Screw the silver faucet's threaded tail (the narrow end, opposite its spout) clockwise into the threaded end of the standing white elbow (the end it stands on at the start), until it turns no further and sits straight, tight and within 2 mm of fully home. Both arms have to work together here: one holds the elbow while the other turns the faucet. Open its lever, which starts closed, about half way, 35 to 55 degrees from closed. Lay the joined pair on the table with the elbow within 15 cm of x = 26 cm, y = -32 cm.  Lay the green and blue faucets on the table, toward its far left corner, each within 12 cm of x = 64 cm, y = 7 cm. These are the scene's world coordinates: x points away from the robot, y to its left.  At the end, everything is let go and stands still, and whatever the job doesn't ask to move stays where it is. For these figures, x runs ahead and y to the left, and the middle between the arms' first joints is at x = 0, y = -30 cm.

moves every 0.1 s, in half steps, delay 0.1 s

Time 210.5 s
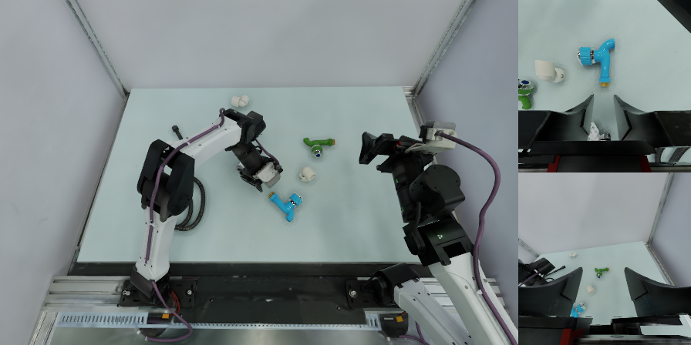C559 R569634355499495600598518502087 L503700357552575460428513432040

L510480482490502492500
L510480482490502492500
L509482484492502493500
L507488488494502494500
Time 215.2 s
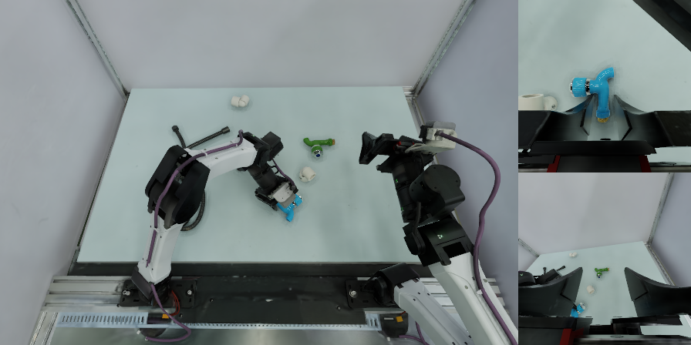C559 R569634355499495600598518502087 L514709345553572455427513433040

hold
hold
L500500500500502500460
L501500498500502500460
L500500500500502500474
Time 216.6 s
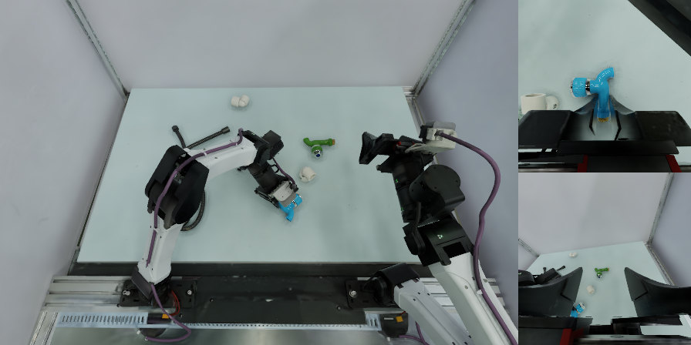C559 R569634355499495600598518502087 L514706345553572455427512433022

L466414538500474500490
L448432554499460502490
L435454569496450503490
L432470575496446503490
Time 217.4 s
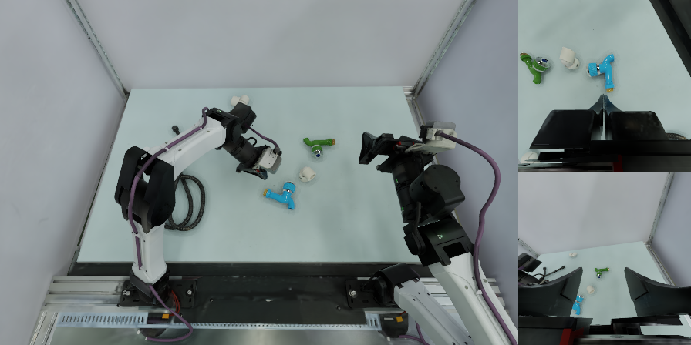C559 R569634355499495600598518502087 L501689360567571476455513412000

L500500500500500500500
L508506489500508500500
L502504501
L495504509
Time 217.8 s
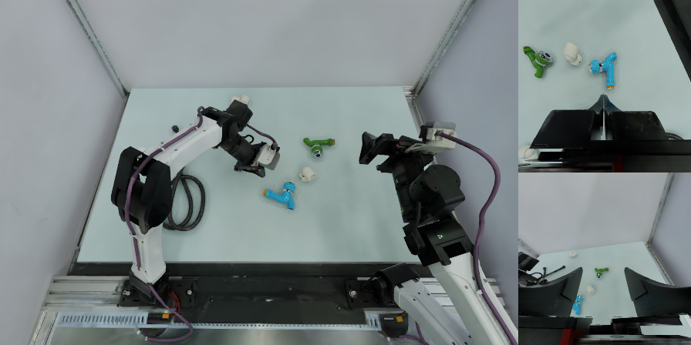C559 R569634355499495600598518502087 L501689360567570477457512411000

L495504509
L498516504495496504520
L500524500492494507520
L500532496488492509518
L502532496488492509500
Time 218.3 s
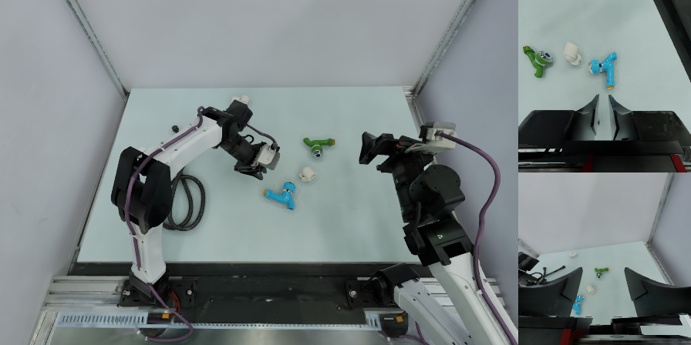C559 R569634355499495600598518502087 L501689360567570477457512410019

L503536495487494511520
L503542495487494511520
L504544493486494513515
L505544491486494513500
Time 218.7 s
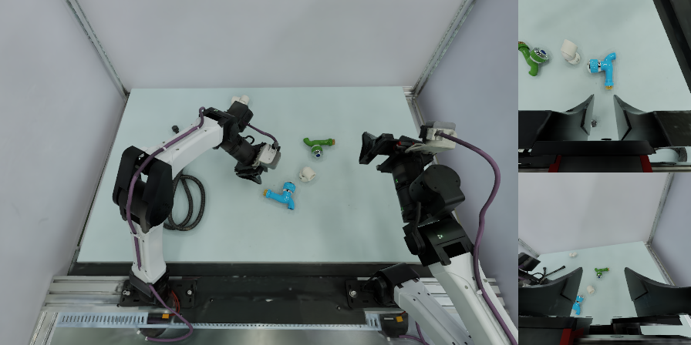C559 R569634355499495600598518502087 L501690360567570476459508409039

L505542491486494513500
L501540494489494512500
L499534497492494511500
L498530499492496510500
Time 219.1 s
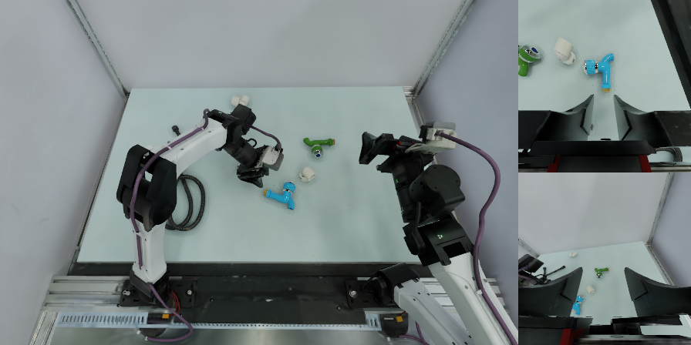C559 R569634355499495600598518502087 L502692358566571474461503408039

L497528501495496509500
L499528502495498509500
L499528502495498509500
L499526502496498507500
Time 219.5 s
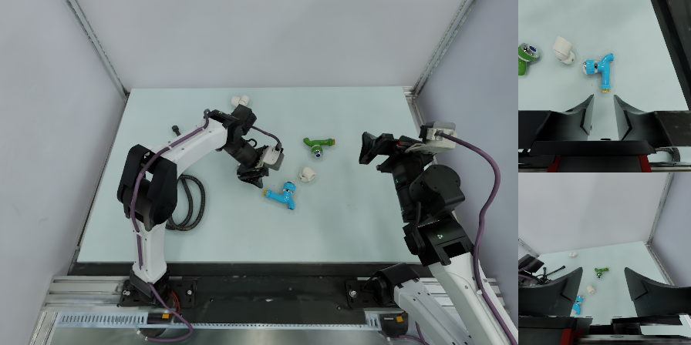C559 R569634355499495600598518502087 L502693358565571473461501408039

L498516504499498506500
L500502504
L500496504
L502496505
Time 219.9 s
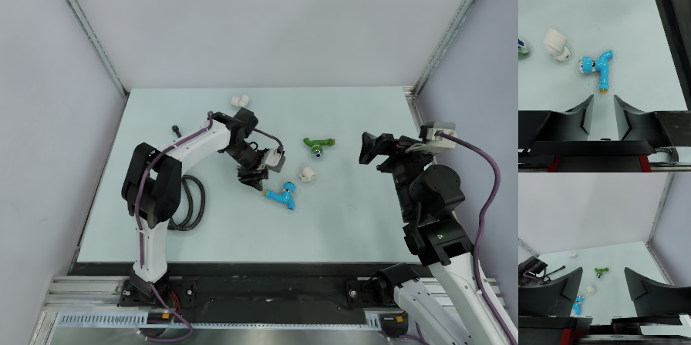C559 R569634355499495600598518502087 L501697358563573472462497407039

L502494505
L503494504
L503496504
hold
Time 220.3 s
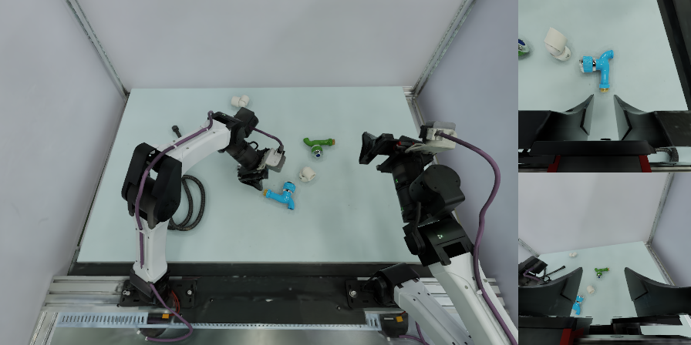C559 R569634355499495600598518502087 L501696358563573473462498407039

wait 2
L518504496504502497500
L535510490505502496500
L550518484506502494500
L554526477505502496500
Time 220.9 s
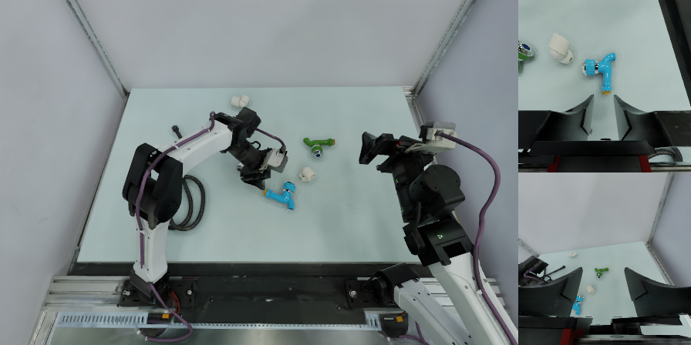C559 R569634355499495600598518502087 L505696358564572474461501408039

L541542479
L527548488501498498500
L515546494
L507550495
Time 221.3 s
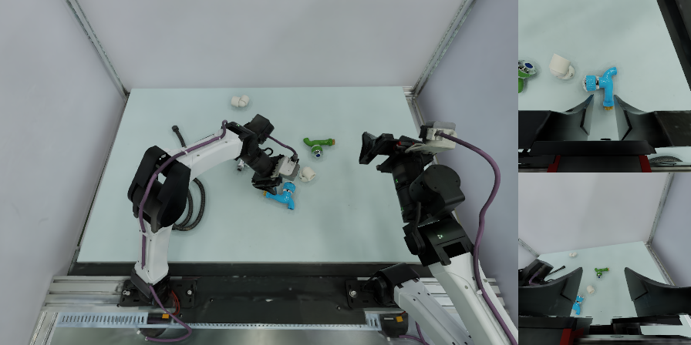C559 R569634355499495600598518502087 L512699355565571474459505409039

L505550496
L501544494496496503500
L500544488495498504500
L497542485494498506500
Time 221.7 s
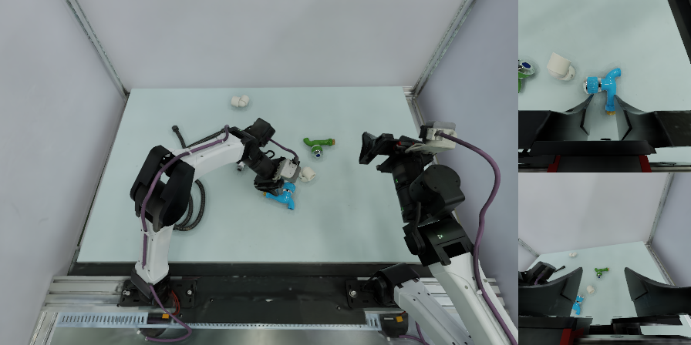C559 R569634355499495600598518502087 L514703356566571476461506408039

L496536486494498506500
L494538485492498507500
L491538484492498507500
L488538480491500509500
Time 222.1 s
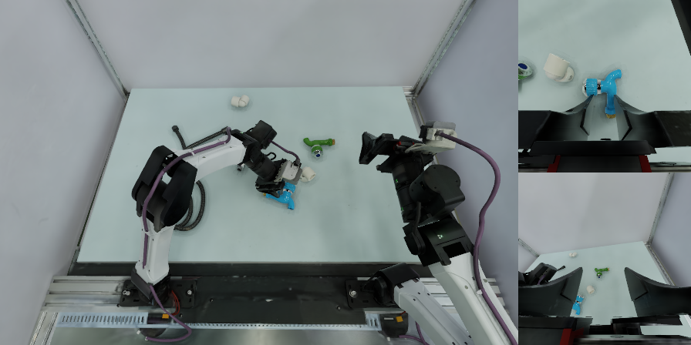C559 R569634355499495600598518502087 L515704355566571476461506408039

L486538476488500509500
L485534478489500508500
L485532478489500508500
L486532479491500509500
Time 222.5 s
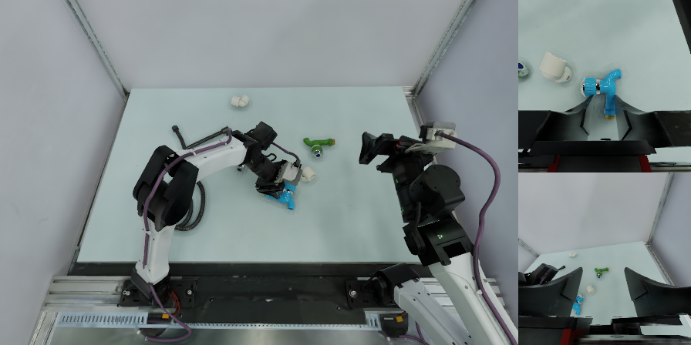C559 R569634355499495600598518502087 L515705355566571476461505408039

L486532479491500509500
L486532479491500509500
L486532479491500509500
L485530481492500507500
L485530481492500507500
L480516482492500507500
L474504486492500507500
L470496488492500507500
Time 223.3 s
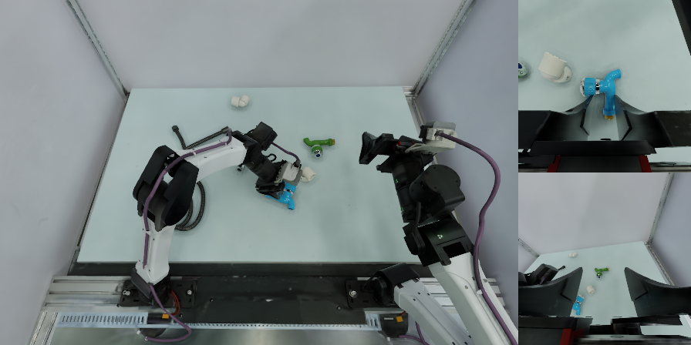C559 R569634355499495600598518502087 L515705355566571476461504408039

L467488489492500507500
L477484496
L482482504
L488480509
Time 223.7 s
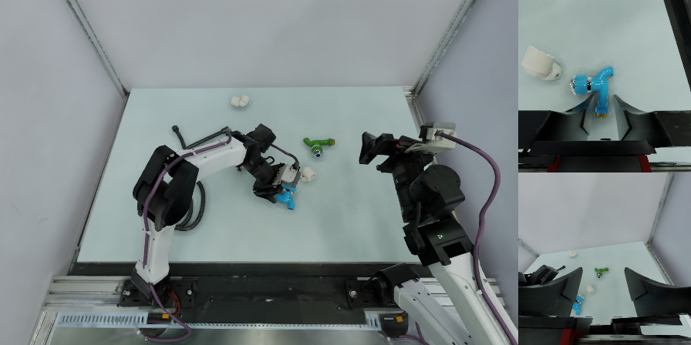C559 R569634355499495600598518502087 L512706352563573472461497408039

L492480511
L493480512506502497500
L495480513506502497500
L495480513506500497500
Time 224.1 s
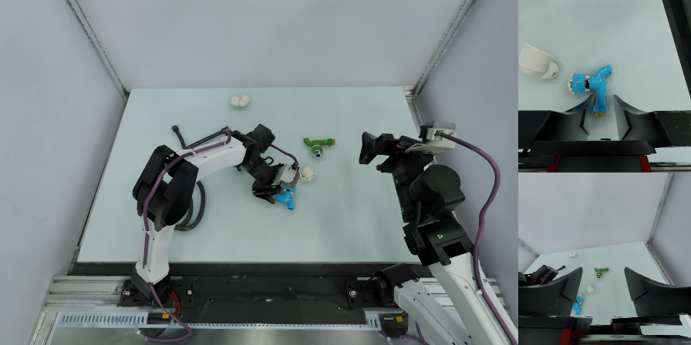C559 R569634355499495600598518502087 L511707351562573471461496408039

L499480511505500496500
L502480508505500496500
L506482506
L505484503
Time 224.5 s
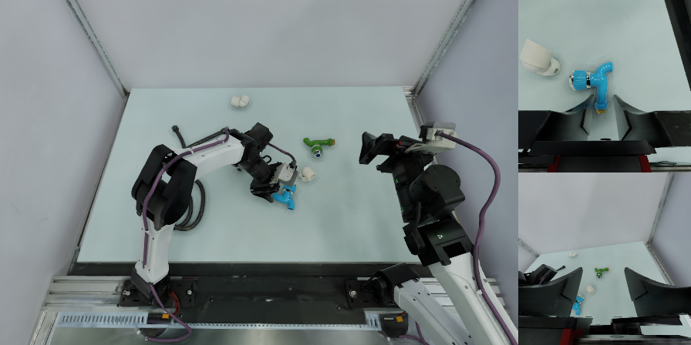C559 R569634355499495600598518502087 L510706353562573472461497408039

L504488502
L503496499
hold
L501504498
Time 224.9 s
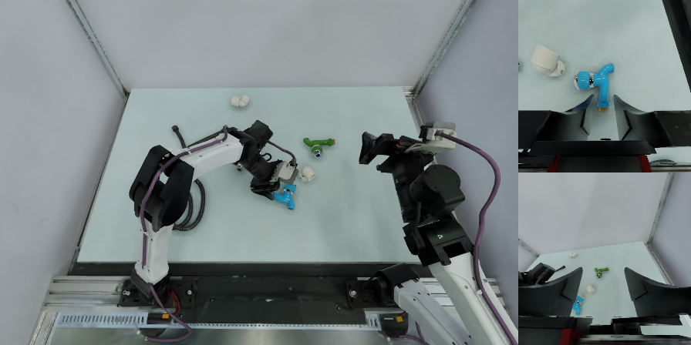C559 R569634355499495600598518502087 L510704353563572473461500408039

L501504498
hold
L501504498
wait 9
L502512496500502500500
L503520495500504500500
L506526494
L504526493
L505532491
L504538489496504503500
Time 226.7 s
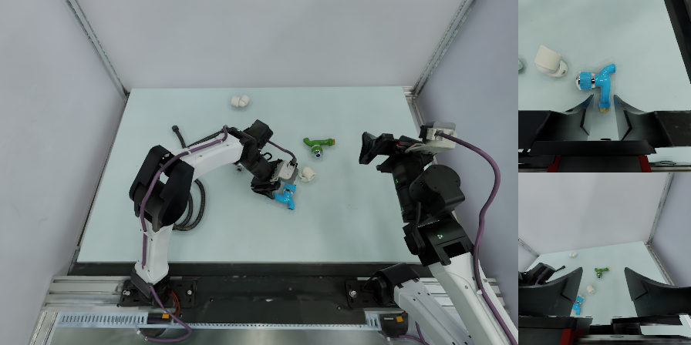C559 R569634355499495600598518502087 L511704354564572474461501408039

L505542487496504503500
L503544486495504504500
L503540486495504504500
L502536488496504503500
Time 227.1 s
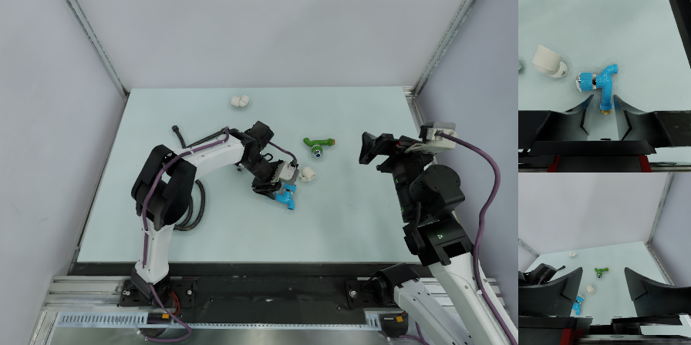C559 R569634355499495600598518502087 L512705354564572474460502408039

L501532489496504503500
L500528488
L500526488
L500526488
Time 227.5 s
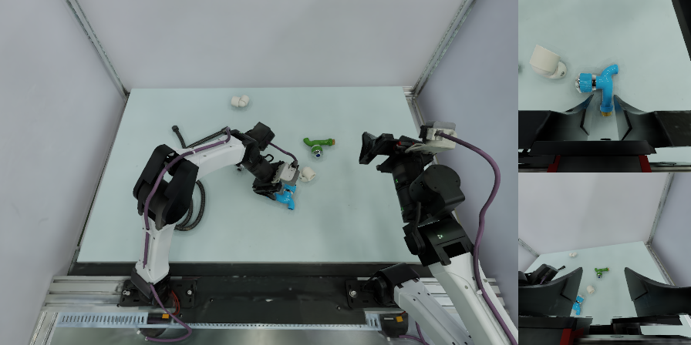C559 R569634355499495600598518502087 L512707354564572473460502408039

L500526488
L498524487
L500516488
L499506493
hold
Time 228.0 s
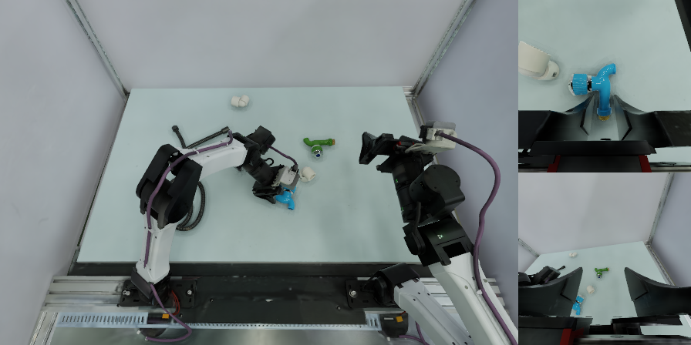C559 R569634355499495600598518502087 L512710353562573471459499409039

hold
hold
hold
L500498500500498500460
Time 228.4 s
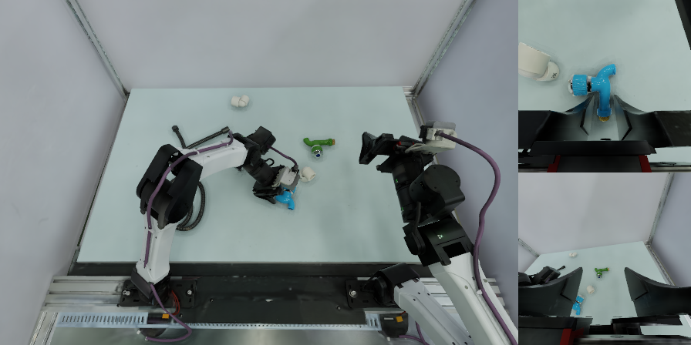C559 R569634355499495600598518502087 L512710353563573471459500409039

L500498500500500500460
L500498500500500500473
L499496502500500500479
L499496502500498500479
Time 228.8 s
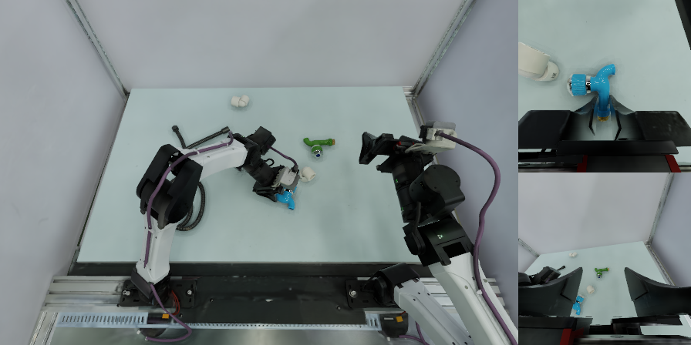C559 R569634355499495600598518502087 L512710353563573471459500409022

L499496502500500500479
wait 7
L500468500
L500440500
L495416509500494500490
L488398521504488497490
L471404537505476496490
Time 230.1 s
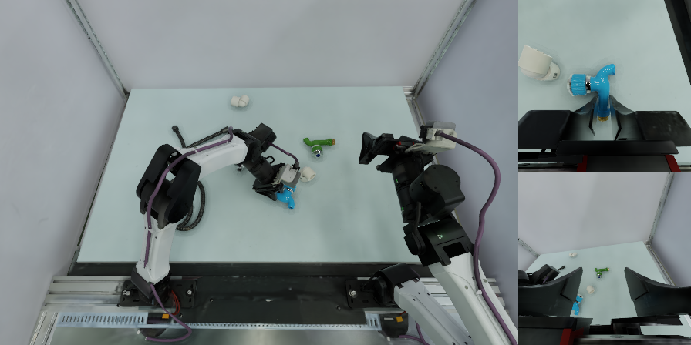C559 R569634355499495600598518502087 L512706352561573470459497409022

L452416554505464496490
L438432571504452497490
L432448579503448499490
L433460577502446501490
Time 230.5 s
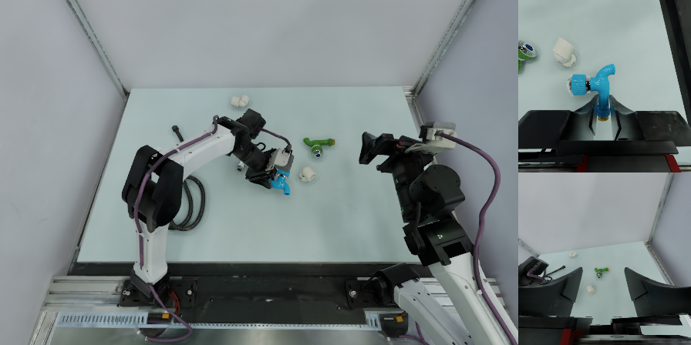C559 R569634355499495600598518502087 L506695359566572479472498404022

L435466578504446502490
L434468580506446501490
L432466583508444502490
L431464585509444500490
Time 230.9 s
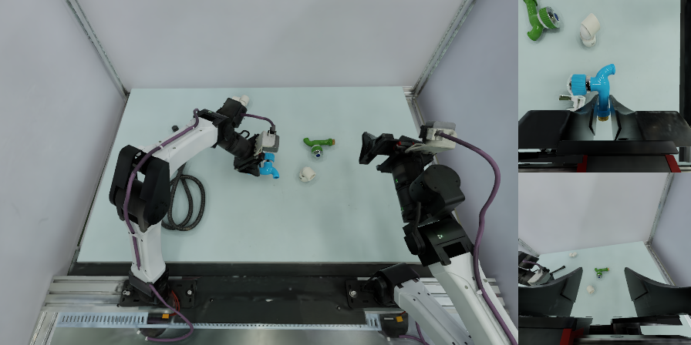C559 R569634355499495600598518502087 L496692368569572492494495400022

L430464587509444500490
L429466589511442501490
L429468589510442503490
L428468590511442501490
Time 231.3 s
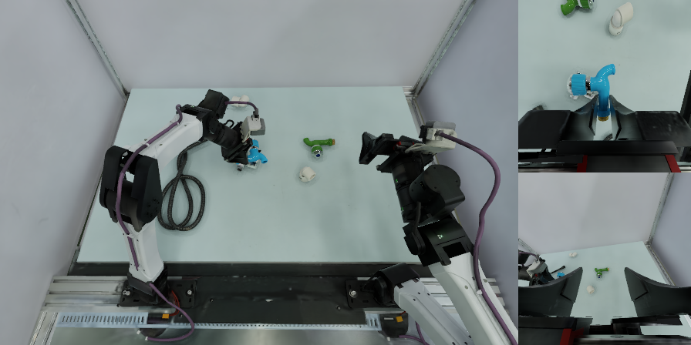C559 R569634355499495600598518502087 L487690378568573508518494402022

L426466594512442502490
L426466598513440500490
L426464603515440501490
L425466607517440502490
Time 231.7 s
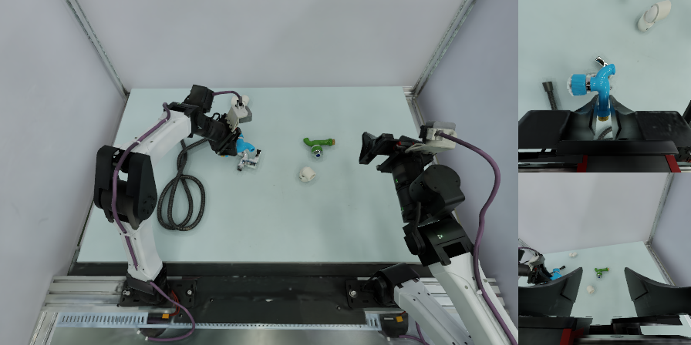C559 R569634355499495600598518502087 L477690386563574522541492409022

L425468612517440502490
L424478614517438502490
L421490612514438503490
L420502609512438502490
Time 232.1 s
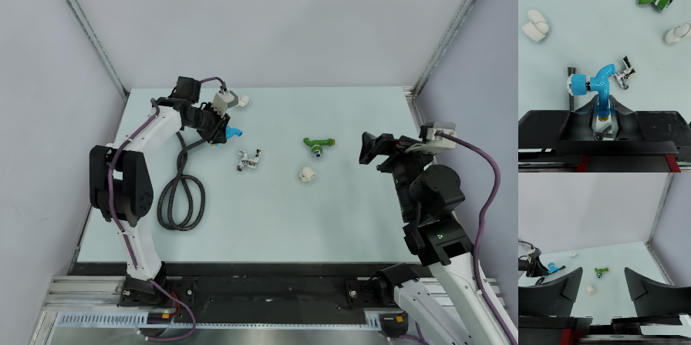C559 R569634355499495600598518502087 L468687397555574538561495421022

L417502610512438502490
L416500612514438503490
L415498613514436503490
L415498613516436504490
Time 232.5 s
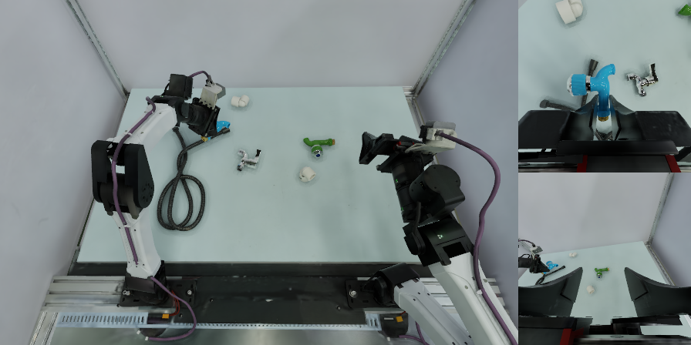C559 R569634355499495600598518502087 L458690407544576548578494438022

L415498611516436504490
L412500607516436504490
L409500608516436504490
L408498607516436504490
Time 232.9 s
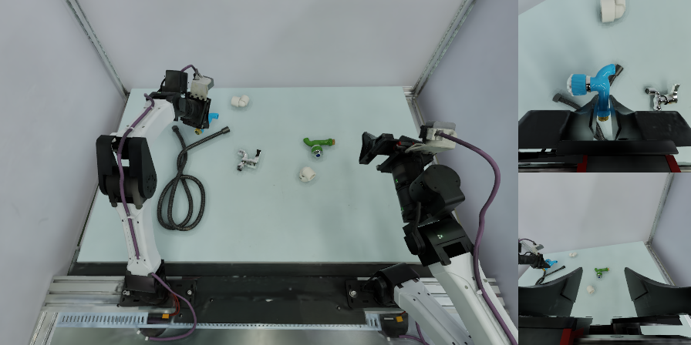C559 R569634355499495600598518502087 L449694417530577556591495458022

L406498606518436505490
L411506597516440504490
L417516585516444504490
L434510567513456505490
